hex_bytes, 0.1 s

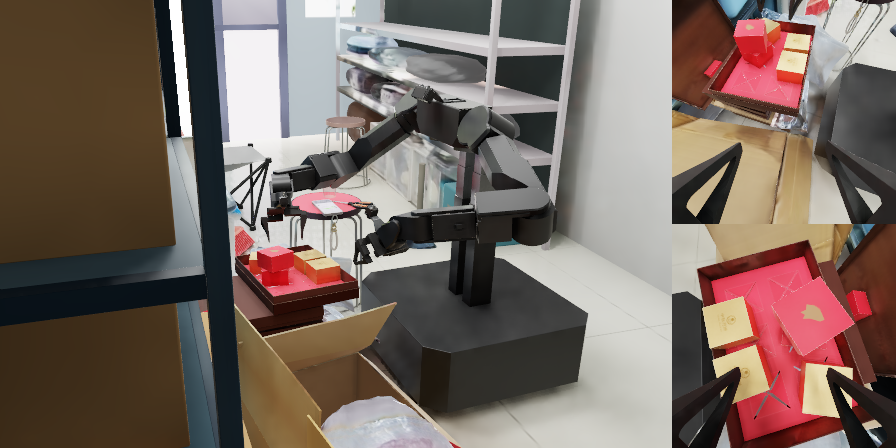R -158 715 1840, 10 80 -59, -99 3 -14, 99. L 94 664 1564, -45 72 53, 77 2 63, 99. Camera 829, 0 34 94, 100 0 0

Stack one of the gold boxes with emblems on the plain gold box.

85675582983D81B7CA00080080080080080080000B
